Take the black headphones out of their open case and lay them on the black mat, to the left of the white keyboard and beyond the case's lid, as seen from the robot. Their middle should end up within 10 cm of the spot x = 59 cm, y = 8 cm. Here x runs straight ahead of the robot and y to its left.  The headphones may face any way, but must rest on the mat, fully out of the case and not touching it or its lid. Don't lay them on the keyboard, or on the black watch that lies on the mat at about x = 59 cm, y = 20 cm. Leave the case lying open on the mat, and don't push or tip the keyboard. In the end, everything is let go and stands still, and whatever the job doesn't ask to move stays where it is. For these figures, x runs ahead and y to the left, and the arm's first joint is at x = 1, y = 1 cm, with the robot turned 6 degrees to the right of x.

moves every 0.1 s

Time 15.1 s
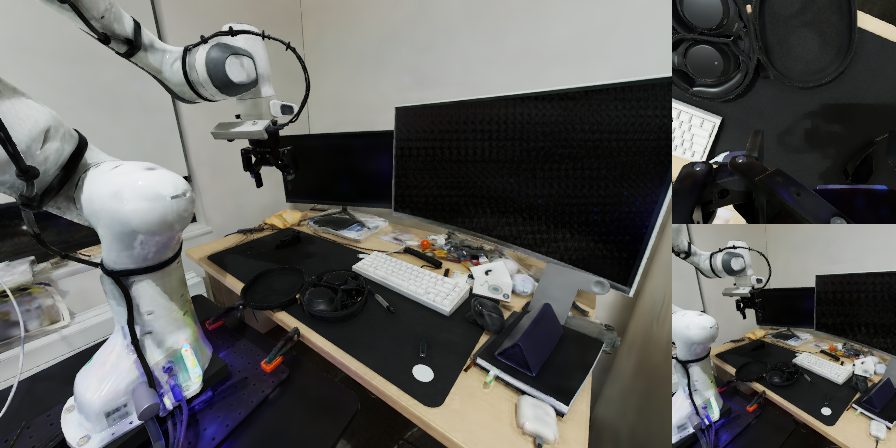C520 R465539426505599514408499538085e405451314

R512509498499496500460
R523518496498492500460
R523518496498493500460
R530523495497491500460
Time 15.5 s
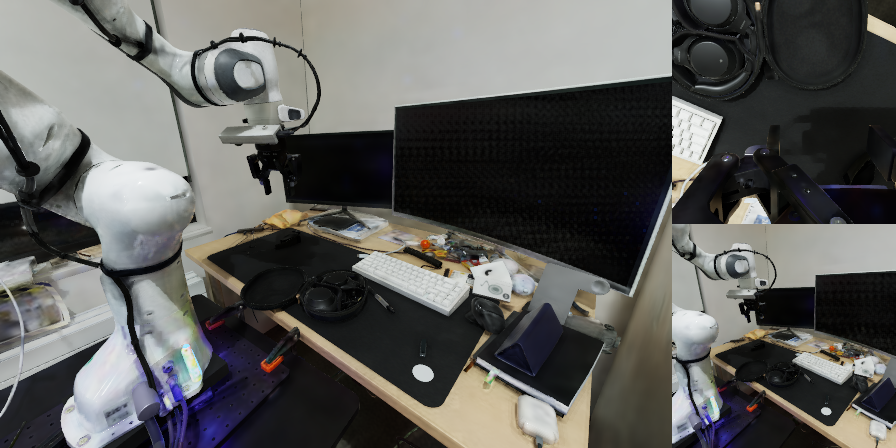C520 R468541426503599514406499534063e407450316

R534526494497489499461
R537527494497488499471
R540529493497488499480
R541530493496487499490
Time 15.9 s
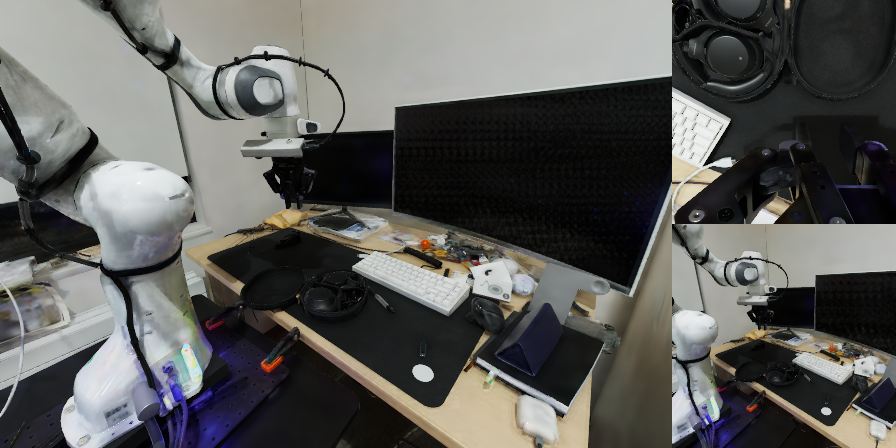C520 R478550424502599512403499523024e413445323

R541528494496487499500
R542528494496487499500
R543529495496487499500
R542528495496487499500
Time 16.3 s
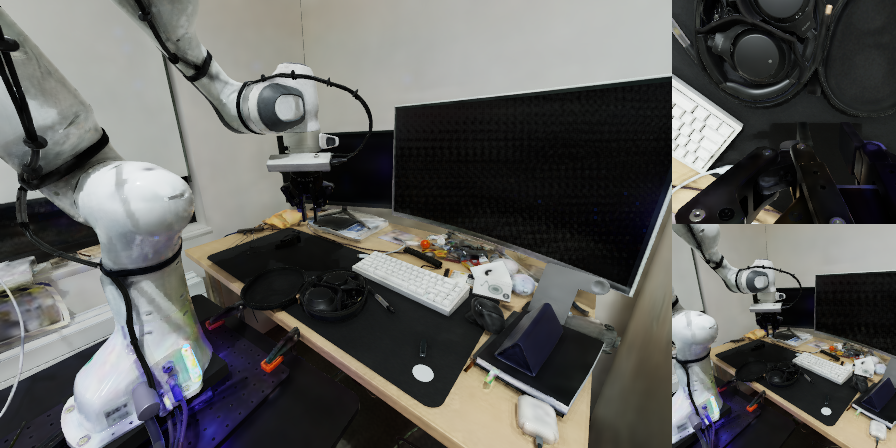C520 R489558422501600509401500511024e420442332

R543529494496487499500
R544529494495486499500
R543528494496487499500
R542530495496487499500
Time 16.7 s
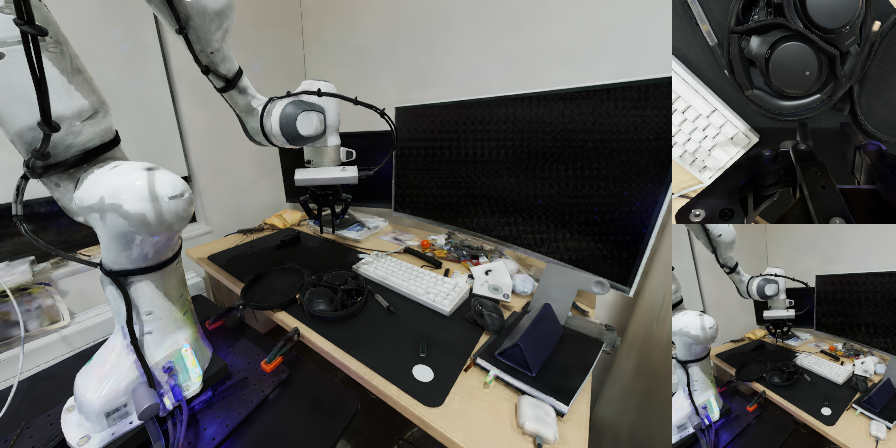C520 R498566420500600506400500500024e428440341

R542532496496486499500
R539531497496487500500
R536534499496487500500
R533536501497488500500
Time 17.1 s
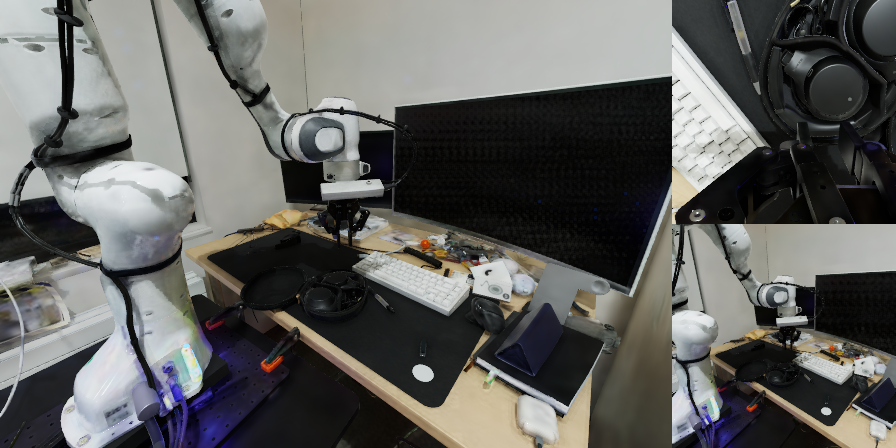C520 R510576417500600502401500485024e437441354

R530535501498489500500
R522527502498492500500
R517524502499495500500
R512521503
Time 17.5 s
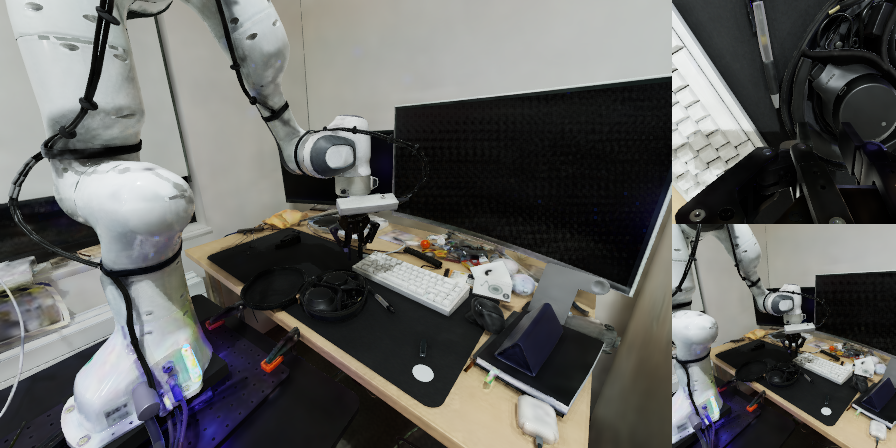C520 R516584417500600499402500478024e443443365

R509519503
R508517502
R507515502
R506512502
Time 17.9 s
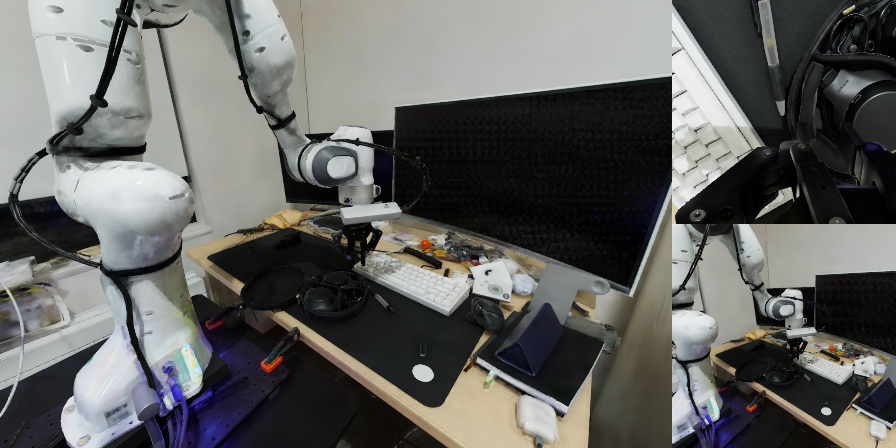C520 R518589417500600499403500477024e446445369

R505511502
R505510503
R505510503
R504508503
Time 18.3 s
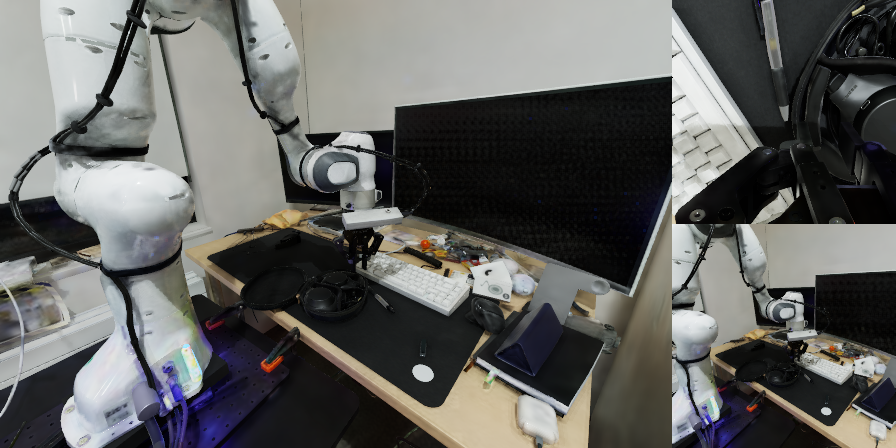C520 R519593416500600499403500477024e448446372

R503505503
R503503503
R502501503
R502500502
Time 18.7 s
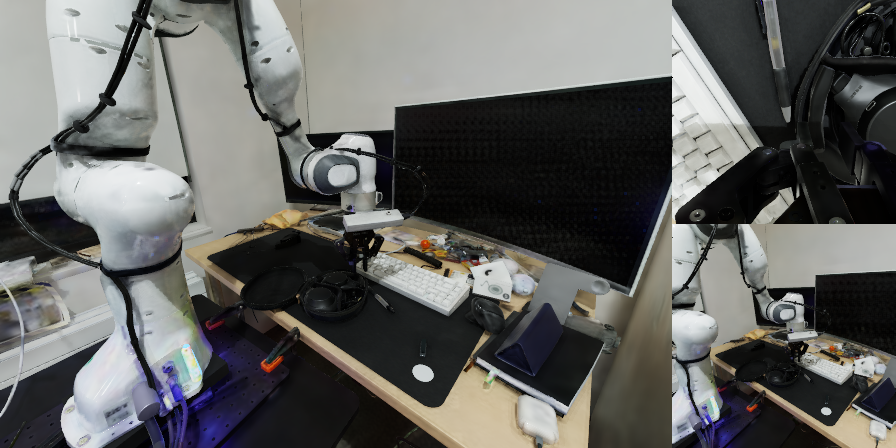C520 R519594417500600499403500477024e449447374

R501500502
hold
hold
hold
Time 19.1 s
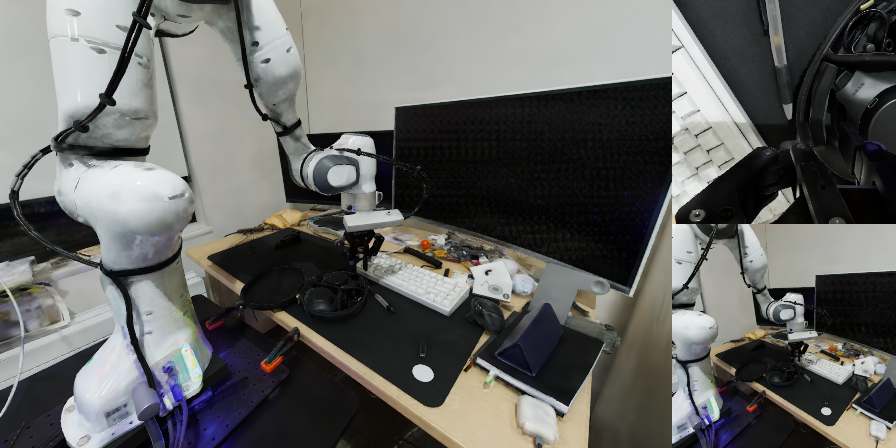C520 R519594417500600500403500477024e449447374

hold
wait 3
R500503500
R500506499
R500506499
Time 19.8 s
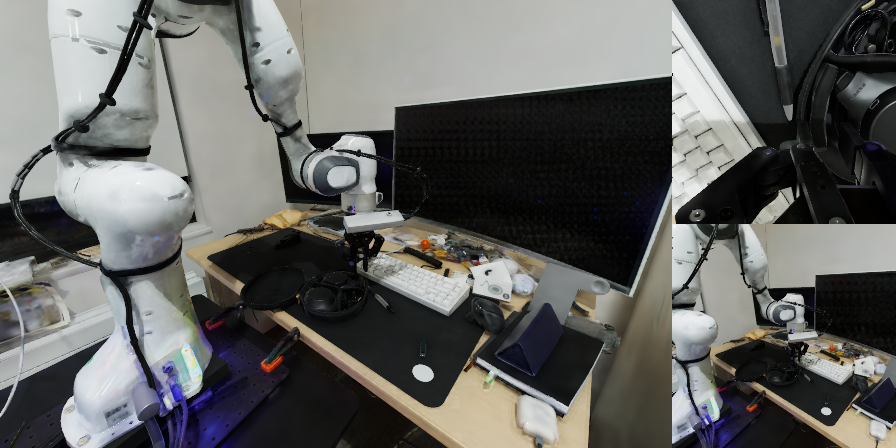C520 R519594417500600500403500477024e449447374

R499508499
R499509500
R499507500
R499508500
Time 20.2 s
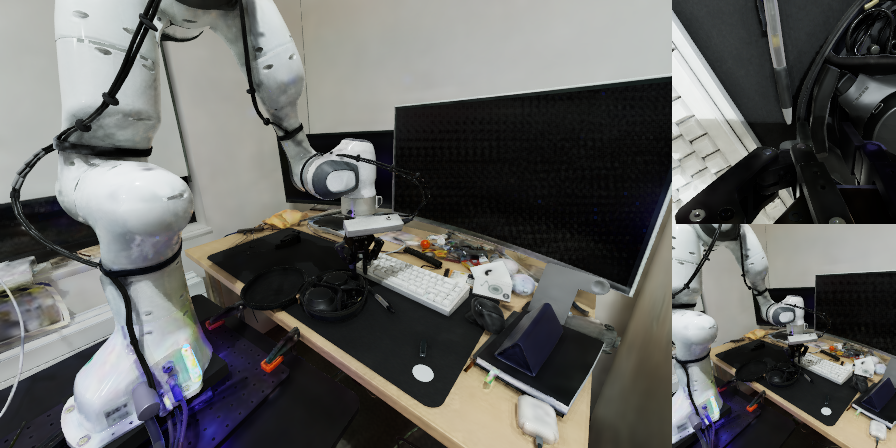C520 R519597417500600500403500477024e450448376

R499508499
R500507499
R500507499
R500508499
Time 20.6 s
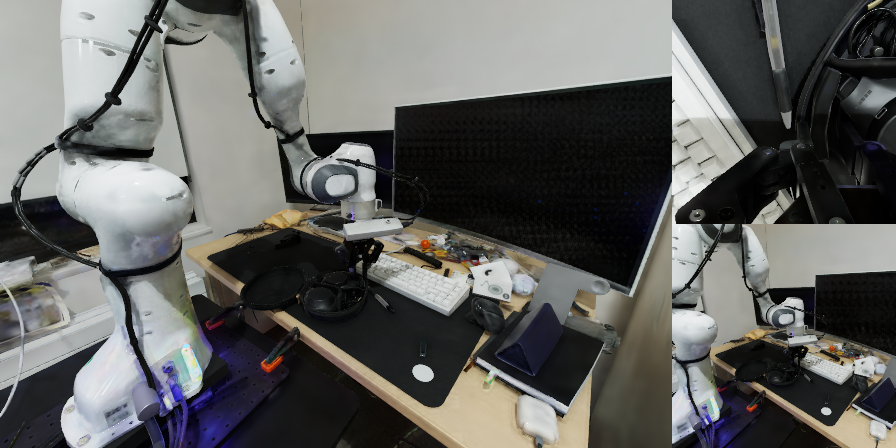C520 R519599417500600500403500477024e451449377

R500507500
R500506500
R500504500
R500503500
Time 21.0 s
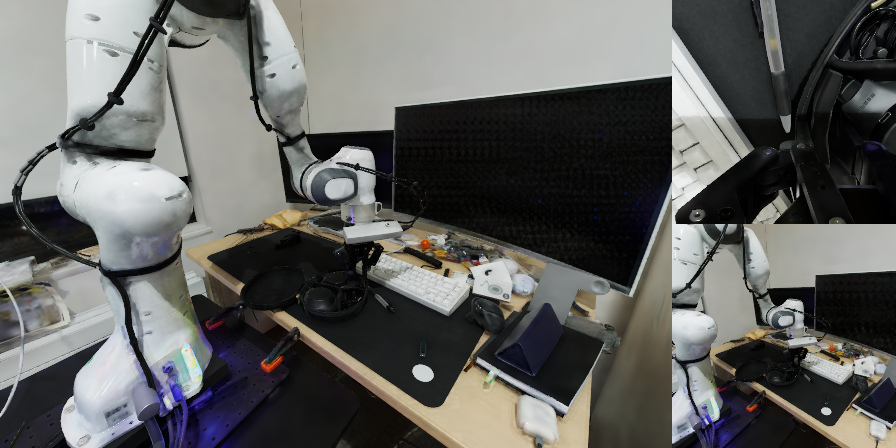C520 R519601417500600500403500477024e452450379

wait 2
R500501500
hold
R500501500
hold
R500501500
R500502500
hold
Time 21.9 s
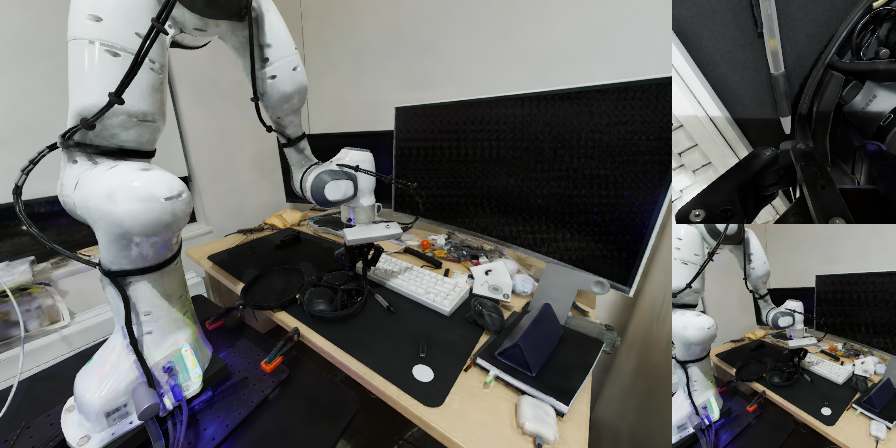C520 R519601417500600500403500477024e452450379

R500503500
R500504500
R500500500
hold
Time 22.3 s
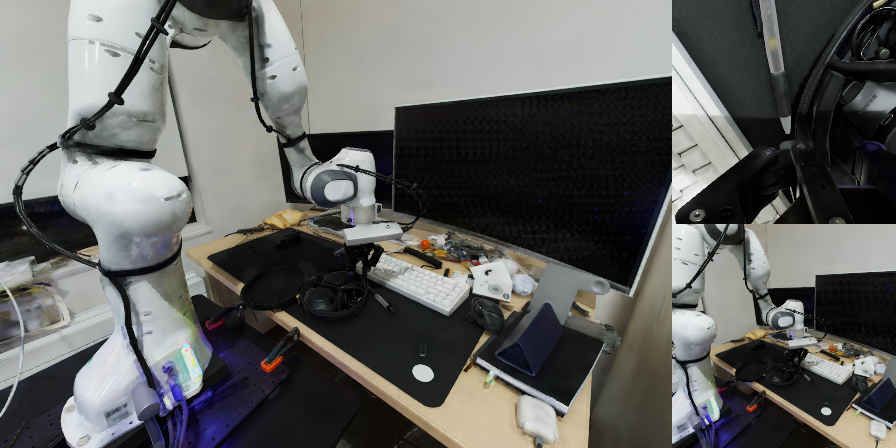C520 R519601417500600500403500477024e452450379

hold
hold
R500500500500500500476
R500500500500500500476
R499500500500500500479
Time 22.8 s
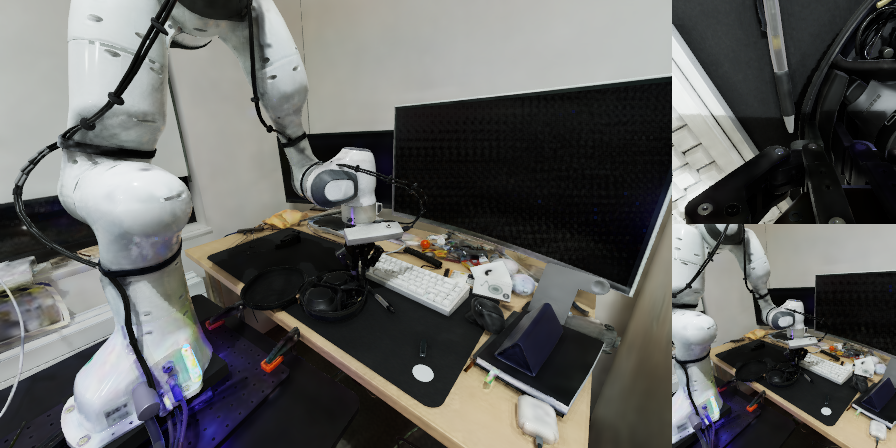C520 R519601417500600501403501477011e452450379

R498501499500500501489
R498501499500500501489
R498501499500500501490
R498501499
R498501499
R498500499
R498500499
R498498499
R498495499
R498492499
R498490499
R498486499
R498483499
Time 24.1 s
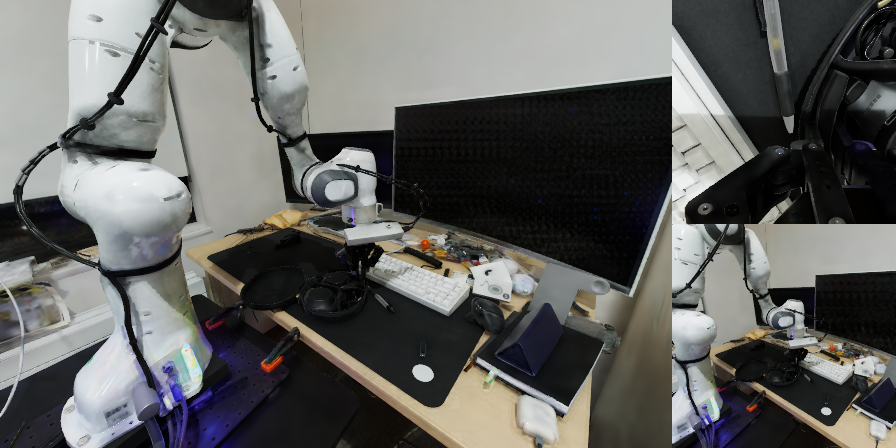C520 R519601417500600501403500477011e452450379

R498479499
R498475499
R498477499
R498480499
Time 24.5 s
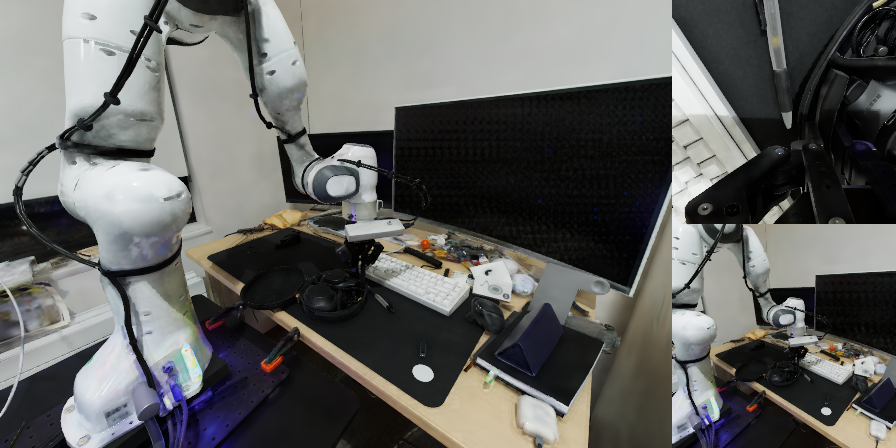C520 R519599417499600501403499476011e452449377

R499484499
R499486499
R499487499
R499487499
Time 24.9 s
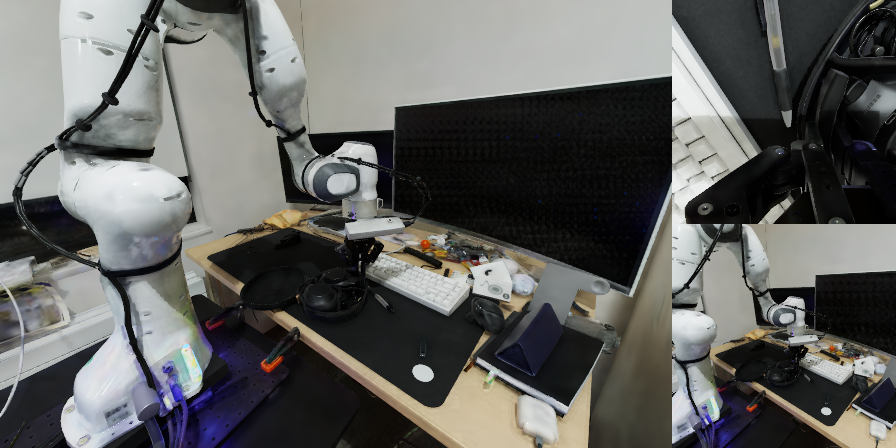C520 R519598417499600500403499476011e451448377

R498488499
R498491500
R498495500
hold
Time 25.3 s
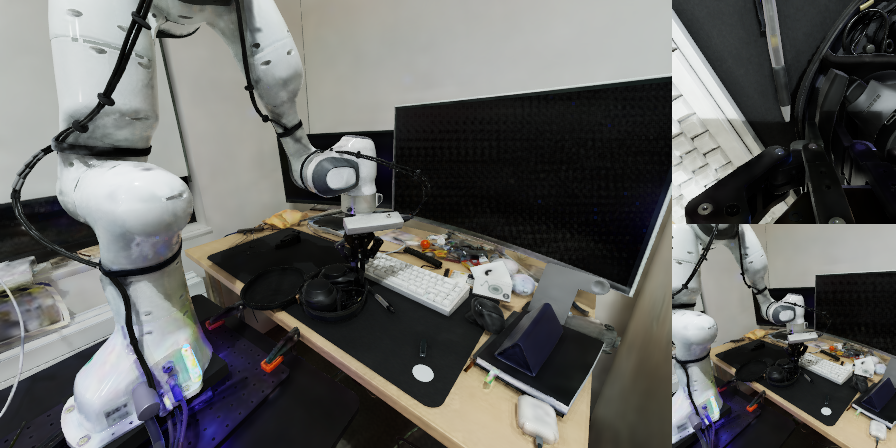C520 R519595417499600501403500477011e449447374

hold
R501502500
R502502500
R502502500
R502502500
R502502500
R502502500
R502502500
R502502500
R502502500
R502502501
R502501501
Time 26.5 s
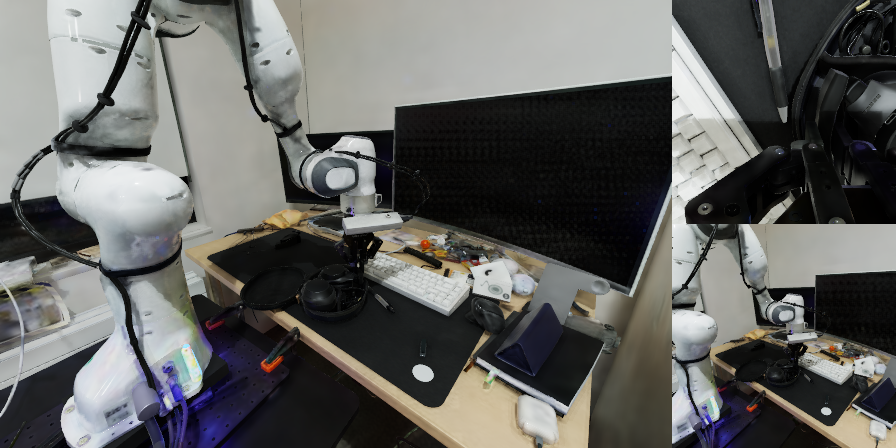C520 R518595417499600501403499477011e449447374

R502501501
R502500501
R503500502
R502500502
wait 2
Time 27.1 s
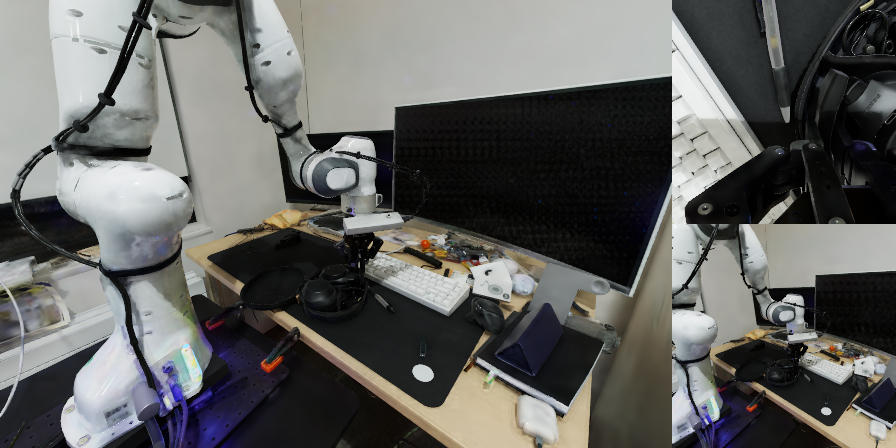C520 R519595417500600501403500477011e449447374

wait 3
R500493500
R500486500499500500490
R499476500
R497467499
R492461508
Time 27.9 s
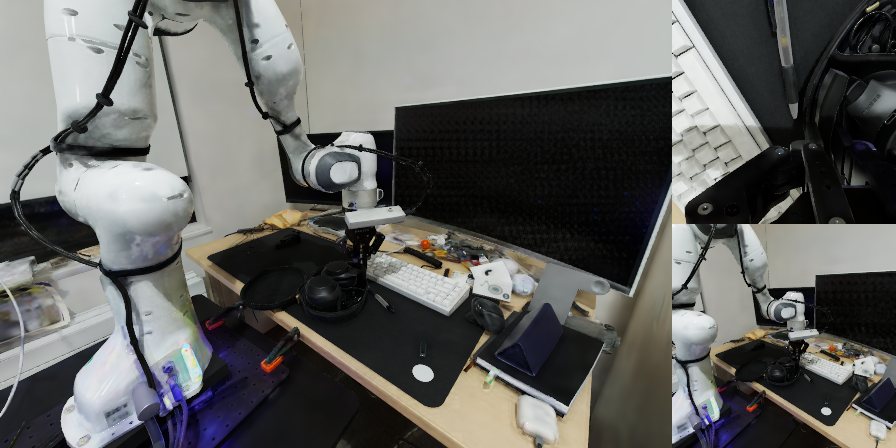C520 R521591418501600499403501476011e448446372

R488458516
R483467528
R481477536
R479487541
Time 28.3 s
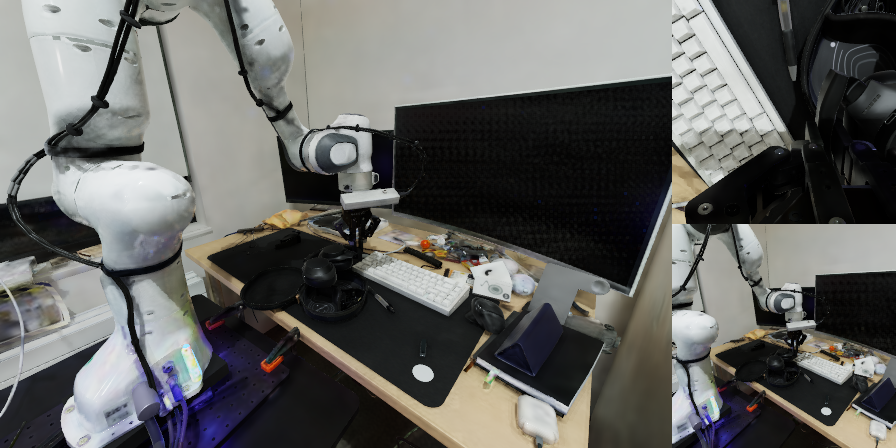C520 R518582427501600501403501476011e444444369

R484493530
R486497531
R488499533
R487500540
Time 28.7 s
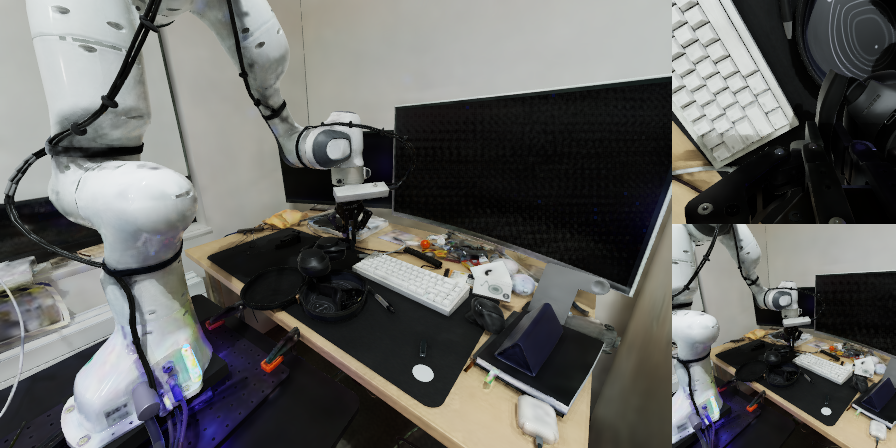C520 R514581437502600501403502476011e444445372

R489501532
R488501534
R487501536
R485501542
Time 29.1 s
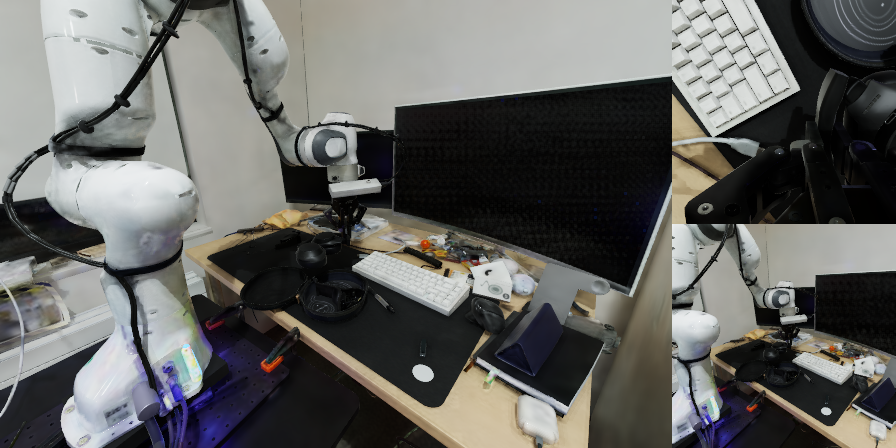C520 R511581448502600500403502475011e444446377

R487501534500501503490
R487502536499501503490
R487502537499502503490
R485501543499502503490
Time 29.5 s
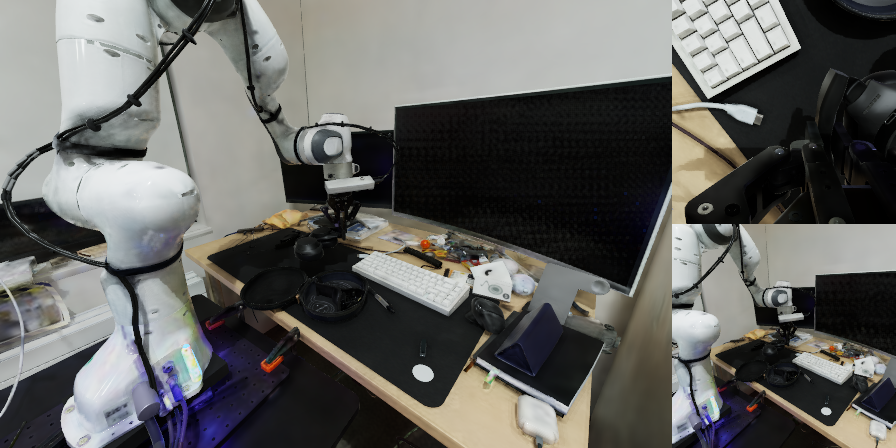C520 R509581457503600500403503475011e444448382

R487501533499502503490
R487502535499502503490
R487502537499502503490
R485502543499502503490
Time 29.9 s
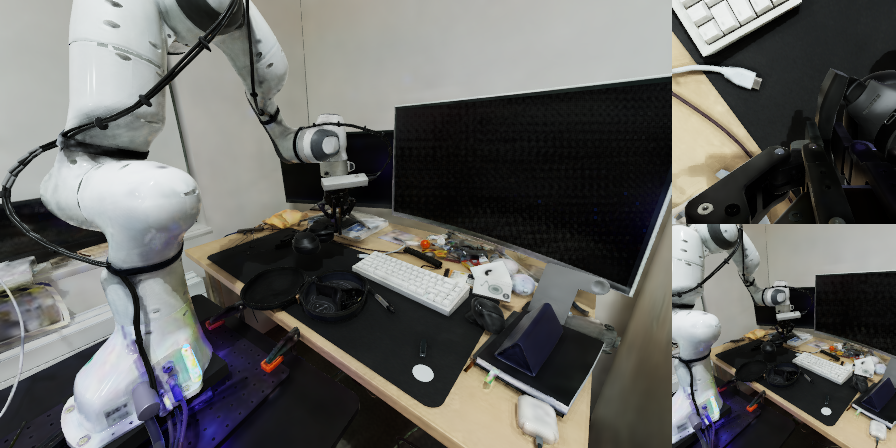C520 R505581470503600501403503475011e444451388

R487502534499502503490
R486506535499502503490
R486510537499502503490
R485513541499502503490
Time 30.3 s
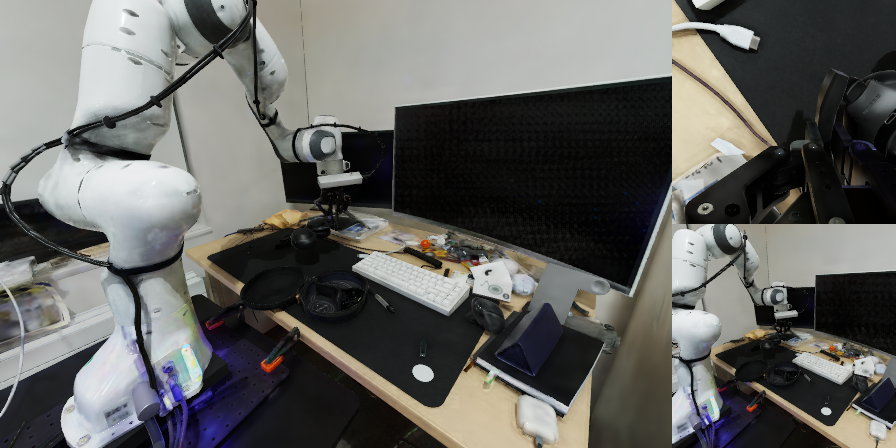C520 R502581479503600501403503475011e445454393

R487525535499502504490
R489535526499502504490
R493539516498502503490
R496536512499502503490
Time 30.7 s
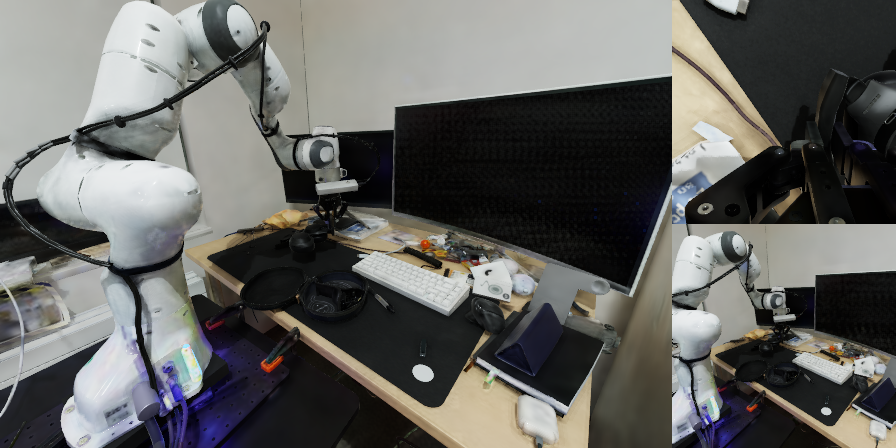C520 R499590488502600499403502475011e446461401

R497530509
R497524507
R497519505
R497515504
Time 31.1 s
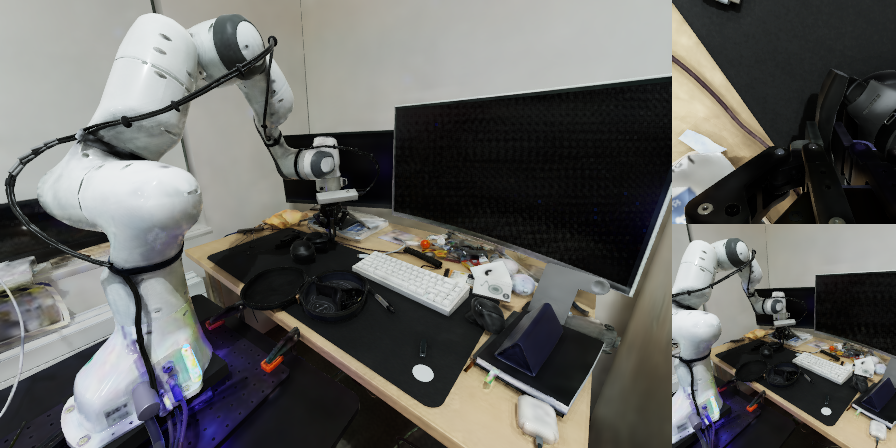C520 R499597489502600499403502475011e447465405

R497513503
R497509503
R497509502
R497509502
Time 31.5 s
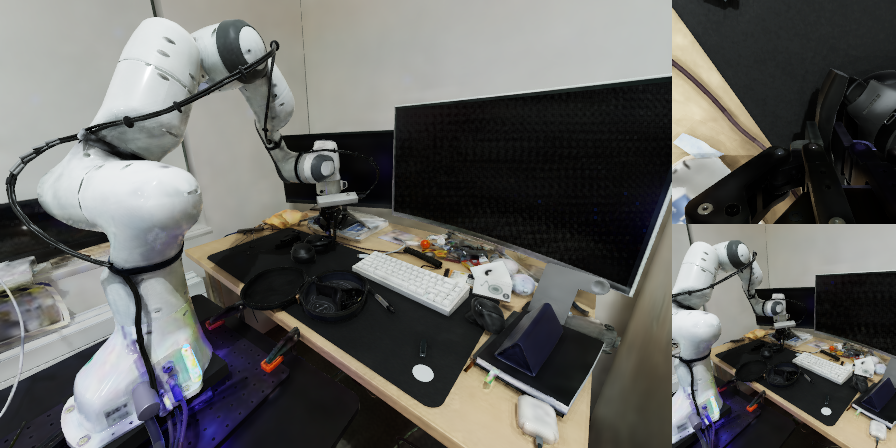C520 R499600489502600499403502475011e448467407

R497510502501501502490
R496510502501501502490
R496508501501501503490
R497506501501502503490
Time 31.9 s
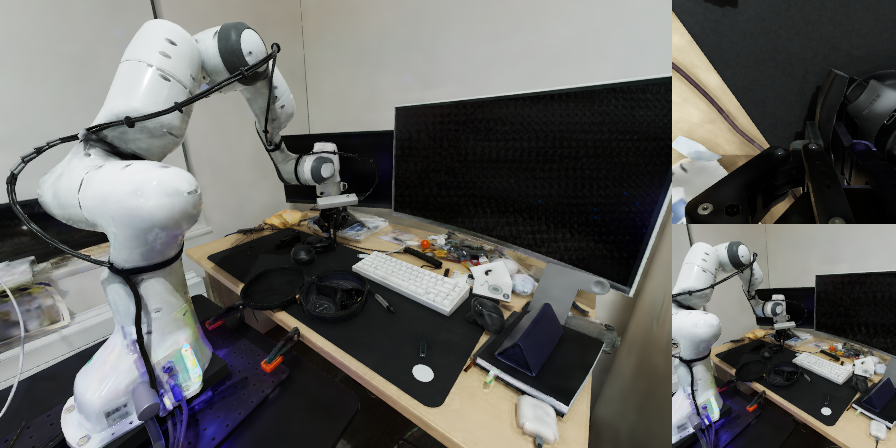C520 R499601489502600499403502475011e448467407

R497505501501502503490
R496505501501501503490
R496505501501501503490
R496505501501501503490
R496505502
R496504502
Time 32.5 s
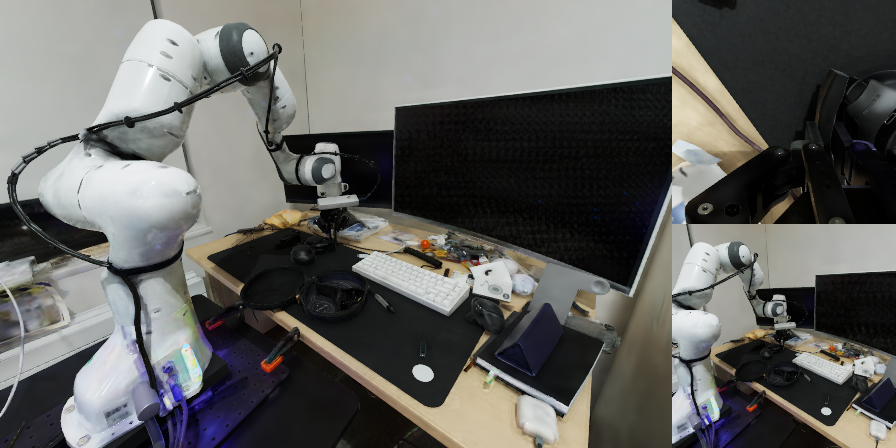C520 R500602489501600500403501476011e449467407

R496504502
R496503502
R496502502
R496502502
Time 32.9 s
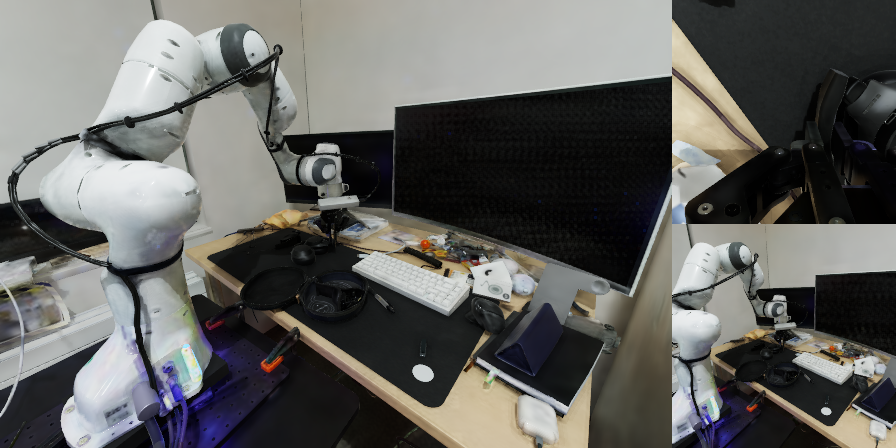C520 R500602489500600500403500476011e449468407

R496502501
R497502501
R497502501
R497502501
R497501501500501500514
R497501501500501500513
R497501500500501500513
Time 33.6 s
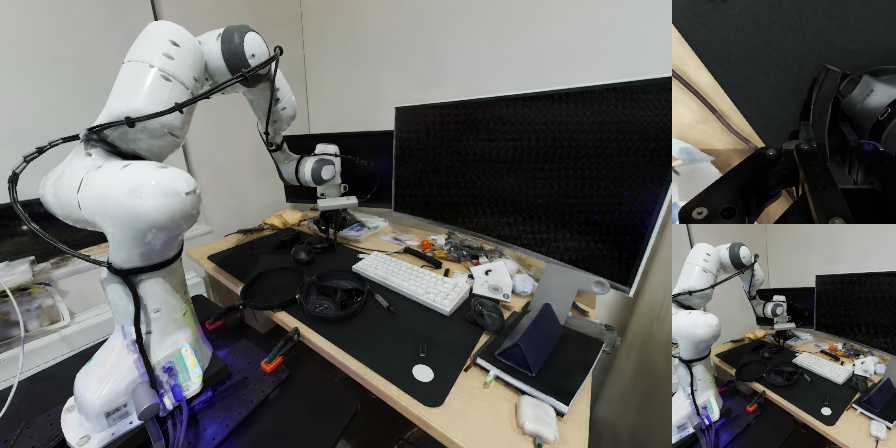C520 R498603490499600500403499476022e449468408

hold
R504499497
R504498497
R504498497
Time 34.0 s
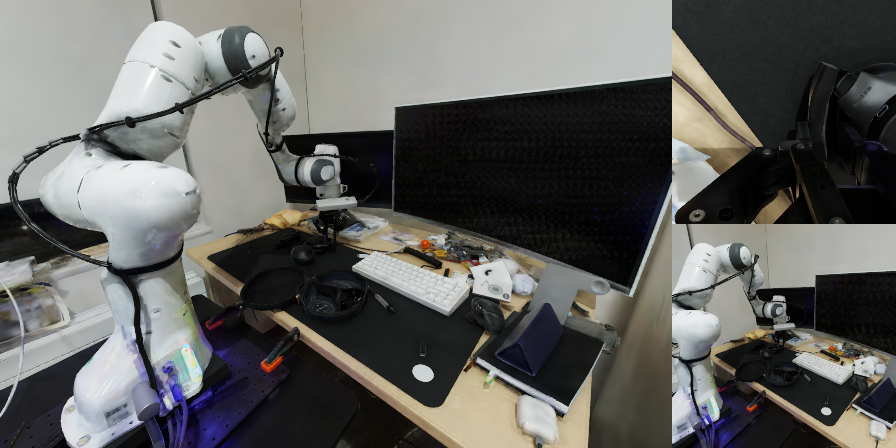C520 R498603490499600500403499477024e449468408

R504498497
R504498497
R503499497
R501499498
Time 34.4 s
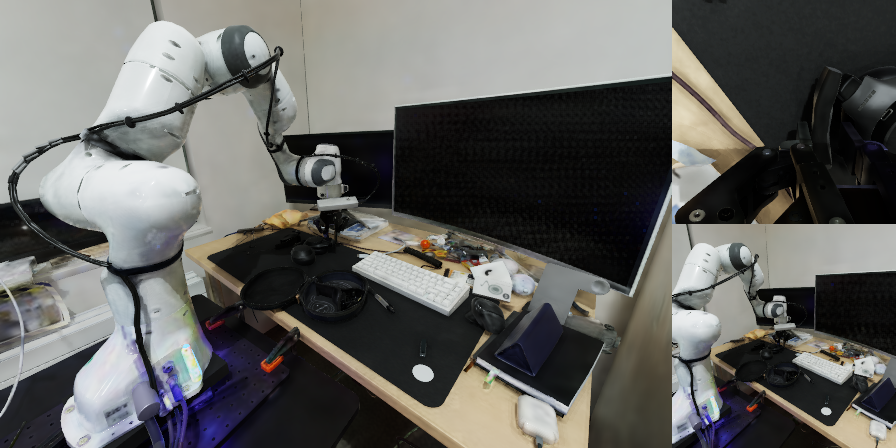C520 R499603490499600500403499477024e449468408

R500489499
R499479499
R499460499499499499540
R498445497499499500540
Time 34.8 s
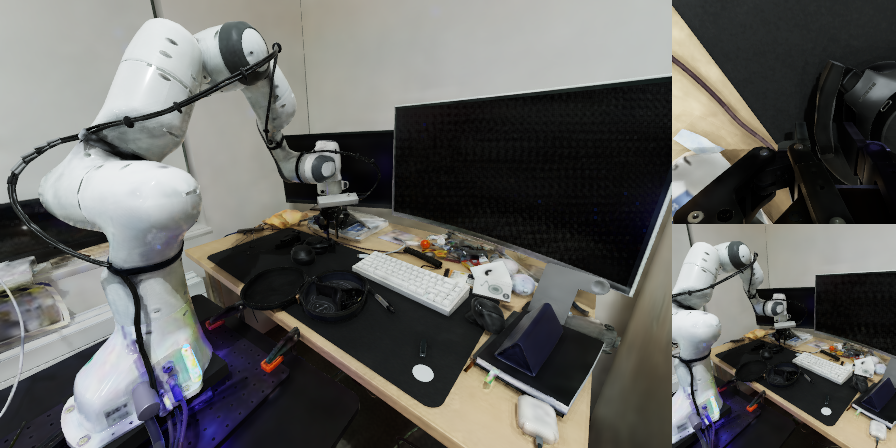C520 R499598491501600501403501477031e448466406

R497432495499499500540
R496426494499500501540
R495445492498500501540
R495467492498500501531
